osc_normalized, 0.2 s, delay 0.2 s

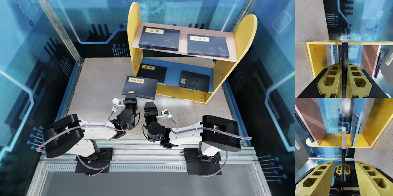R 226 -4 207, 99 11 0, 0 -3 -100, 44. L 289 87 208, 100 -3 0, 0 -1 100, 8. Camera -113 1 849, 50 0 -86, 0 -100 -1

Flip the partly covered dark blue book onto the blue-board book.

[0.072, -0.009, -0.001, 0.000, 0.001, -0.026, 0.03, 0.000, -0.003, 0.006, 0.003, 0.001, -0.002, 1.00]
